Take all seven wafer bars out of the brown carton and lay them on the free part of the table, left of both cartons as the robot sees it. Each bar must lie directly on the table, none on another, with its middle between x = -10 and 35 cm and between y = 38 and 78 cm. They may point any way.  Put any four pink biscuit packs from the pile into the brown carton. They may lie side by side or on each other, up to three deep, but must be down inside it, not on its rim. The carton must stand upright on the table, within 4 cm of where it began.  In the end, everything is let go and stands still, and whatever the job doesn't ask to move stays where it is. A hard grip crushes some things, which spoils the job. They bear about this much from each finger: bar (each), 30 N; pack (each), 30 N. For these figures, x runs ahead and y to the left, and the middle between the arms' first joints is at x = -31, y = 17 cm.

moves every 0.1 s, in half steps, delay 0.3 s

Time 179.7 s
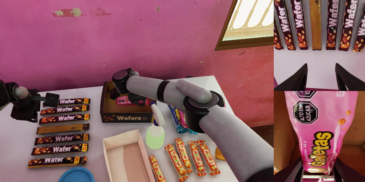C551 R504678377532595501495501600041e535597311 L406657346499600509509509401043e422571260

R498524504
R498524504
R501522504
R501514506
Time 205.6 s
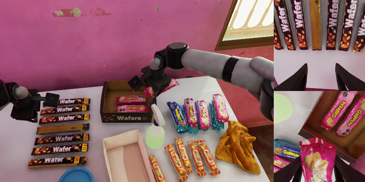C551 R512655373495600500447498585045e567576304 L406657346499600509509509401043e422571260

R433516504498524504500
R433518504498524504500
R431518501498524504500
R429518501499524504500
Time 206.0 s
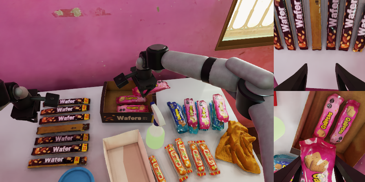C551 R501657374495600499463499593045e557579308 L406657346499600509509509401043e422571260

R430520499499522504500
R436524500498520504500
R441528501498520502500
R458536501500516500500
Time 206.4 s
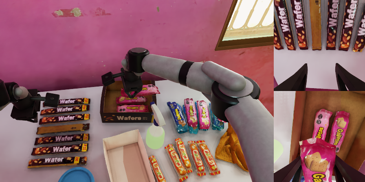C551 R489661376493600500480499598045e546584310 L406657346499600509509509401043e422571260

R466544500502510500500
R480552499
R492550501
R496536499
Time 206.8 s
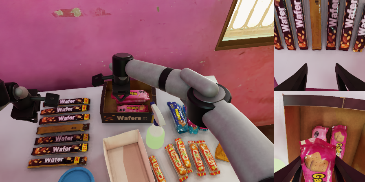C551 R480667376492600499492500600045e535590310 L406657346499600509509509401043e422571260

R500528502
R496524503
R496522503
R496520501
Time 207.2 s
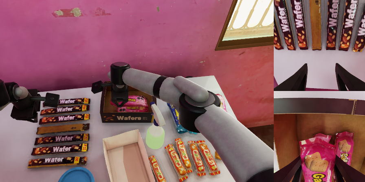C551 R479676375493600499495500600045e532595310 L406657346499600509509509401043e422571260

R496514501
R498512504
R496512503
R496514503
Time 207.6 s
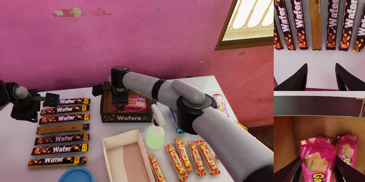C551 R479680376493600499494500600045e531598310 L406657346499600509509509401043e422571260

R496510501
R496504501
R498498504
R498498504
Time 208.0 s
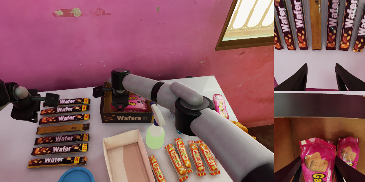C551 R479683376493600500494500600045e530599310 L406657346499600509509509401043e422571260

R498498504
R498498502
hold
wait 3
R500498500500500502514
